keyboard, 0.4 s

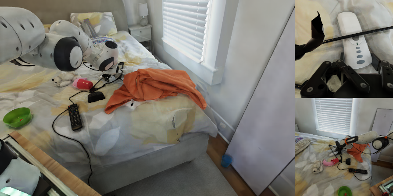R -321 532 1020, -29 85 44, 65 -17 74, 63. Camera 518, -5 58 81, 100 8 0

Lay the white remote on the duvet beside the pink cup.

> a2 r16 s5 x40
